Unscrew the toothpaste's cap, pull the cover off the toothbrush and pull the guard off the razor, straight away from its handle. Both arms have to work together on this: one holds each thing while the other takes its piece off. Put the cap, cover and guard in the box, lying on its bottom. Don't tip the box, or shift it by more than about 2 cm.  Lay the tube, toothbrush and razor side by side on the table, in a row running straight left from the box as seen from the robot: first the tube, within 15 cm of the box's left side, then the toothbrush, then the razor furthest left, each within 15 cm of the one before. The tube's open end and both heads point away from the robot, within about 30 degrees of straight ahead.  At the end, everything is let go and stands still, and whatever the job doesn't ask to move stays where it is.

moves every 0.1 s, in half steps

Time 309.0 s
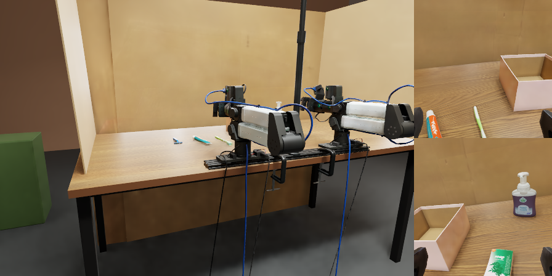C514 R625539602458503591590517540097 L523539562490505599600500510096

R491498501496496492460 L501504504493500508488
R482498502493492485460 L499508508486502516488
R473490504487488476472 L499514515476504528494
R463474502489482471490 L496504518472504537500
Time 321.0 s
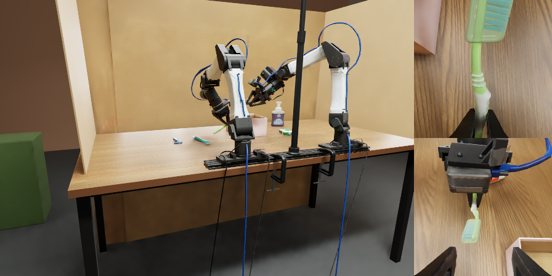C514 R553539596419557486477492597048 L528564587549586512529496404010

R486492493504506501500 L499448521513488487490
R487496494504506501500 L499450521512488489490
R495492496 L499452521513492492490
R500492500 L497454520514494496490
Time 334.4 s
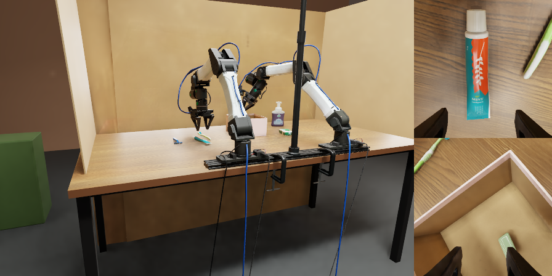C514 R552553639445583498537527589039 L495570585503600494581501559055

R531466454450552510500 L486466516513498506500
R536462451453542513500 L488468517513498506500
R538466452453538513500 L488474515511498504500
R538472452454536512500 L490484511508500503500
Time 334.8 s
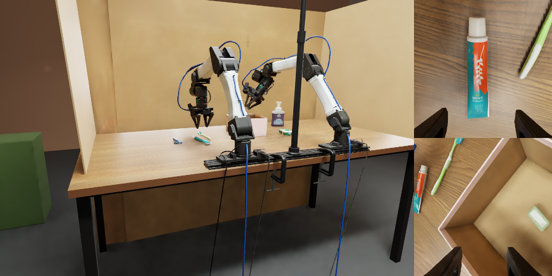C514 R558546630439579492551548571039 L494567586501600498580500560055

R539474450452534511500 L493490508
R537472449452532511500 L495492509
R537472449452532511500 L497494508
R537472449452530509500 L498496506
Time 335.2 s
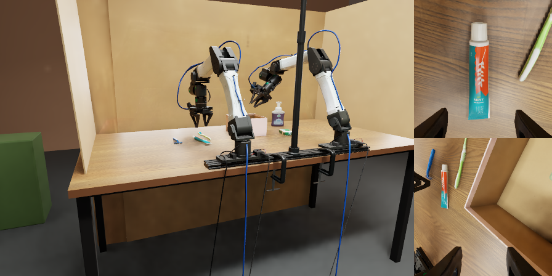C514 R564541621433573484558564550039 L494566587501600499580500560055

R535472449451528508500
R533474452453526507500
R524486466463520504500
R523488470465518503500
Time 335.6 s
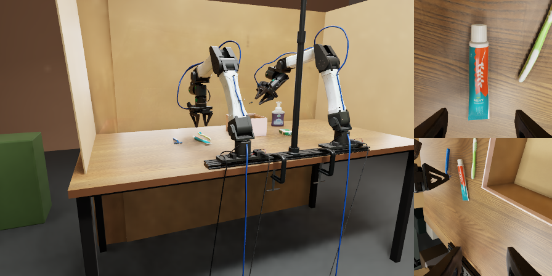C514 R569536613428566479559574531039 L493566587500600499580500560055

R522492472468516502500
R522494472468516502500
R519494477472514501500
R513498486479510499500
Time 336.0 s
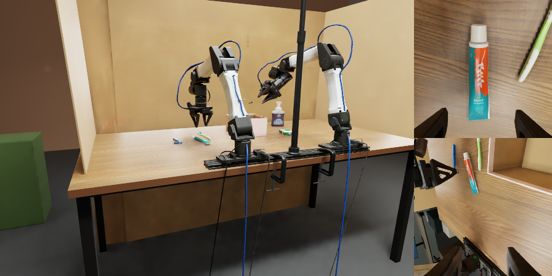C514 R571534609426562475559578518039 L493566587500600500580500560055

R512500489481508500500
R514502490484508499500
R515502488482508498500
R515500488482508498500
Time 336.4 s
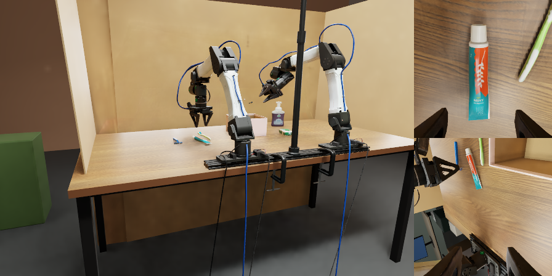C514 R573533607425560473559580512039 L493566587500600500580500560055

R515500488481508500500
R513504492485508499500
R510506497488506498500
R506508500492504499500
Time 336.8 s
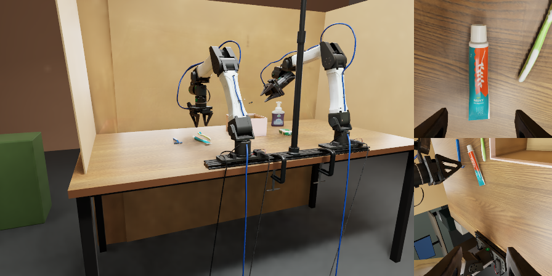C514 R574532605424558472559580507039 L493566587500600500580500560055

R506510502492504497500
R505510504492504497500
R505510504494504498500
R503510503494504498500
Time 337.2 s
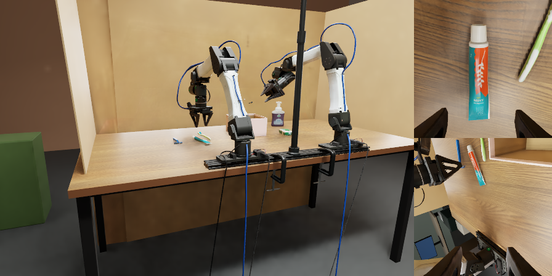C514 R574532605424558472559580505039 L493566587500600500580500560055

R502508501
R499504502
hold
R499504502
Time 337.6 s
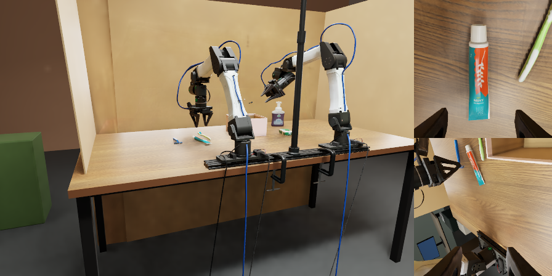C514 R575533605424558472560580503039 L493566587500600500580500560055

R499504502
hold
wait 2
L501516496
L500530494
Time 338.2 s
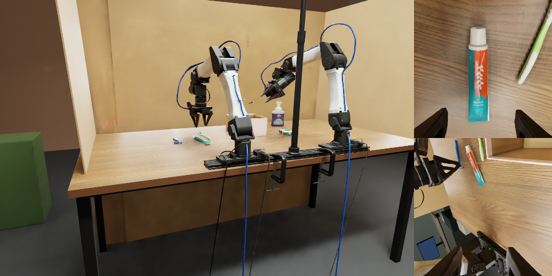C514 R575533605424558472560580503039 L493566588499600502580499560055

L503552484
L508570471491502497500
L509558469489502496500
L507556473491502497500
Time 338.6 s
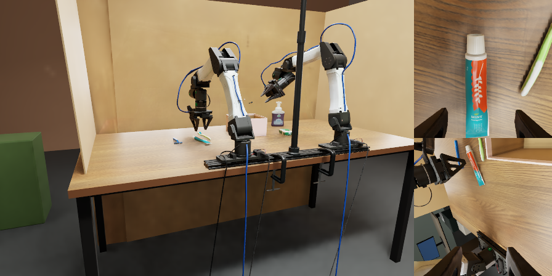C514 R575533605424558472560580503039 L493572589499600504581499559055

L507558475491502495500
L508562471489500494500
L508560471487500494500
L510554472487500494500
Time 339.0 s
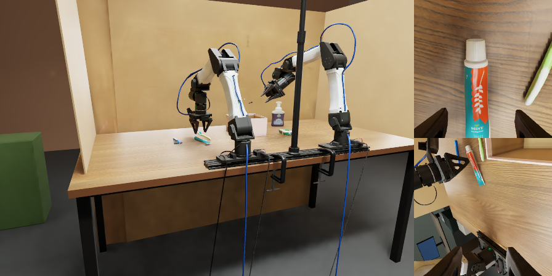C514 R575533605424558472560580503039 L492575589498600505581499559055

L510556470487500494500
L510556470487500494500
L510558470486500493500
L510558472486500493500
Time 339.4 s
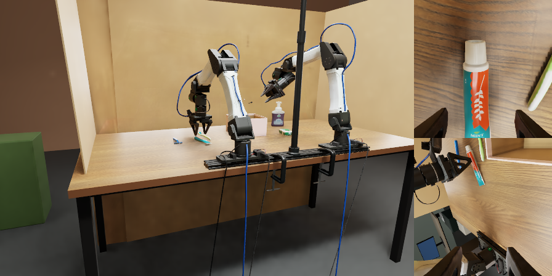C514 R575533605424558472560580503039 L492578589498600505581499559055

L512560470486500493500
L512554470486500493500
L512548470487500495500
L510542470487500495500
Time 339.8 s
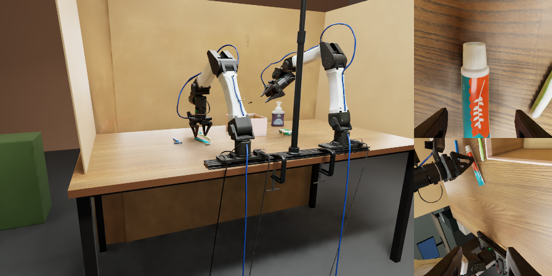C514 R575533605424558472560580503039 L492580589498600505581499559055

L512540470487500494500
L512538470487500494500
L512538470487500494500
L510532476489500494500
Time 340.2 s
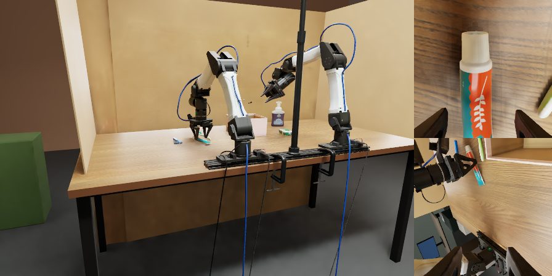C514 R575533605424558472560580503039 L493583586500600501581499558055

L505520487492500497500
L500508494
hold
L501500498500500500460
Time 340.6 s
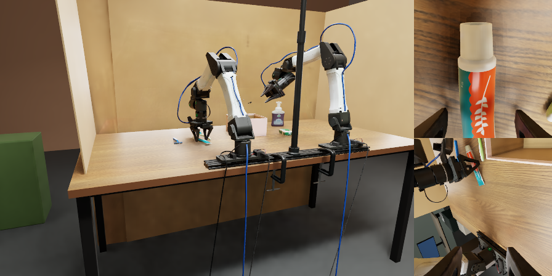C514 R575533605424558472560580503039 L494585585501600500581500558045

L501500498500500500460
L500500500500500500465
L500500500500500500475
L500500500500500500475
